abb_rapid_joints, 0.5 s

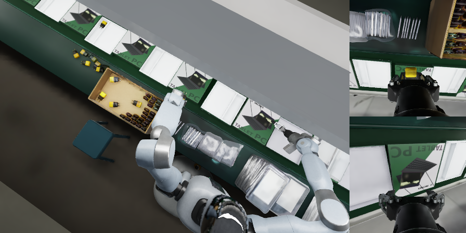R joints -122 -52 61 78 -25 28 -3, 661 -236 139, 43 33 -84, 3 93 38, 103. L joints 75 72 -8 -113 26 -24 -10, 443 399 239, 35 2 -94, -7 100 0, 38. Camera 137 264 1368, 17 10 -98, 53 -85 0
T_ROB_R: MoveAbsJ [-122.3,-51.7,61.2,77.6,-25.1,28.3,-3.0], vmax, fine, tool0;
T_ROB_R: g_MoveTo 103.0;
T_ROB_L: MoveAbsJ [75.1,71.8,-7.9,-112.9,26.3,-23.9,-9.5], vmax, fine, tool0;
T_ROB_L: g_MoveTo 37.9;

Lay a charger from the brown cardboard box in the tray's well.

T_ROB_R: MoveAbsJ [-121.8,-52.4,59.6,77.8,-24.5,27.7,-2.0], vmax, fine, tool0;
T_ROB_R: g_MoveTo 102.9;
T_ROB_L: MoveAbsJ [83.0,73.4,-19.7,-112.5,17.1,-21.0,-0.4], vmax, fine, tool0;
T_ROB_L: g_MoveTo 24.0;
